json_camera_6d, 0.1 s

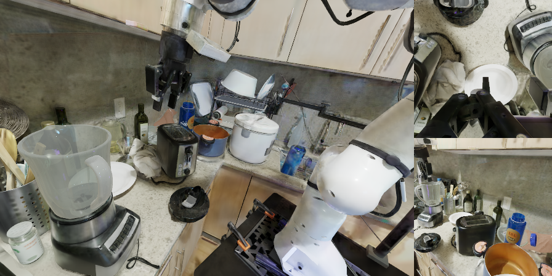R -110 -85 435, -30 85 43, -47 26 -85, 52. Camera 523, 16 -89 -42
{"arm": {"position": [-0.110, -0.085, 0.435], "rotation": [0.832, 0.453, -0.321, -0.467, 0.259, -0.845], "gripper": 0.052}}

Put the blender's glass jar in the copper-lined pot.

{"arm": {"position": [-0.196, -0.076, 0.391], "rotation": [0.822, 0.486, -0.297, -0.439, 0.207, -0.874], "gripper": 0.044}}
